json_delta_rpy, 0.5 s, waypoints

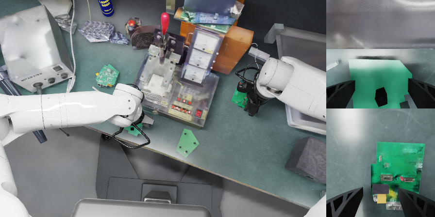R 408 -325 33, 1 1 -100, 95 -30 0, 44. L 321 97 24, 11 -2 -99, -28 -96 -1, 72. Camera 112 -17 884, 29 2 -96, 7 -100 0

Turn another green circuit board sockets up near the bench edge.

{"right": {"position": {"x": 0.8, "y": 0.3, "z": -6.1}, "rotation": {"roll": 0.2, "pitch": -0.1, "yaw": -0.1}, "grip": 0.48}, "left": {"position": {"x": 0.0, "y": 0.0, "z": -2.1}, "rotation": {"roll": -0.1, "pitch": 0.0, "yaw": 0.0}, "grip": 0.65}}
